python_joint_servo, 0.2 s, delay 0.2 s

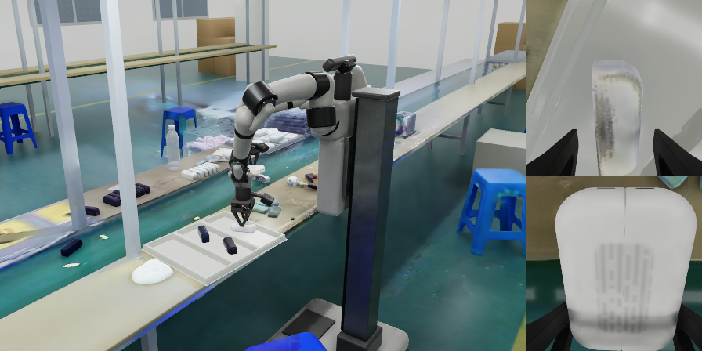R joints -65 24 -69 -79 -20 -45 -79, 410 -15 126, -17 0 -99, 0 100 0, 59. L joints -82 72 -118 -112 -45 -16 -35, 216 268 45, 0 0 -100, -39 92 0, 48. Camera -785 1532 807, 55 -76 -34, -81 -59 0
right.servo_j([-1.133, 0.415, -1.202, -1.373, -0.355, -0.786, -1.382])
right.gripper.move(0.059)
left.servo_j([-1.431, 1.265, -2.061, -1.955, -0.791, -0.281, -0.604])
left.gripper.move(0.048)

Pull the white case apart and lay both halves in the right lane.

right.gripper.move(0.019)
left.servo_j([-1.440, 1.369, -1.921, -1.960, -0.761, -0.514, -0.451])
